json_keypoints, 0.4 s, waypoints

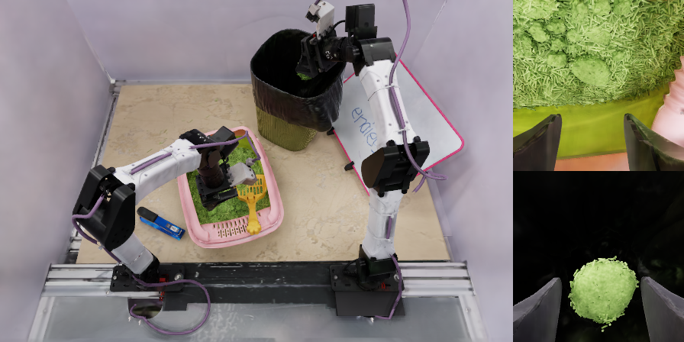R 529 -139 319, 60 62 -50, 72 -70 0, 58. L 207 136 96, -7 -13 -99, -95 -30 11, 51. Camera -163 1 946, 48 0 -88, 0 -100 0
{"right": {"points": [456.4, -213.3, 378.6, 501.0, -111.6, 318.8, 556.6, -165.6, 318.6]}, "left": {"points": [216.0, 152.0, 215.1, 173.5, 125.9, 100.4, 240.6, 146.8, 92.6]}}

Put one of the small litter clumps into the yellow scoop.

{"right": {"points": [456.7, -212.3, 379.8, 497.6, -107.7, 321.9, 556.3, -161.0, 321.3]}, "left": {"points": [216.4, 152.5, 215.1, 174.4, 126.7, 100.2, 241.0, 147.6, 92.6]}}
